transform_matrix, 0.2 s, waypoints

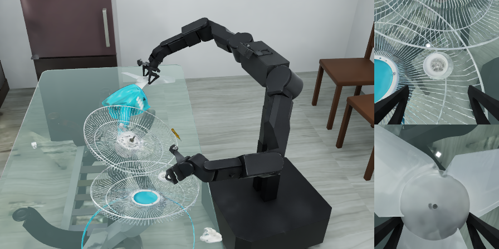R 405 -627 54, 46 5 -89, 10 -100 0, 86. L 527 267 80, 34 -62 -71, -88 -47 -1, 82. Camera 907 1487 1201, -28 -78 -56, -94 34 0
right matrix: 0.883 0.097 0.460 0.405 0.084 -0.995 0.048 -0.627 0.462 -0.004 -0.887 0.054; gripper: 0.086
left matrix: 0.328 -0.883 0.336 0.527 -0.626 -0.470 -0.622 0.267 0.707 -0.006 -0.707 0.080; gripper: 0.082

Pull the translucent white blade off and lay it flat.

right matrix: 0.893 0.099 0.438 0.403 0.089 -0.995 0.042 -0.629 0.440 0.002 -0.898 0.035; gripper: 0.045
left matrix: 0.317 -0.895 0.314 0.527 -0.635 -0.446 -0.630 0.261 0.704 0.000 -0.710 0.077; gripper: 0.083
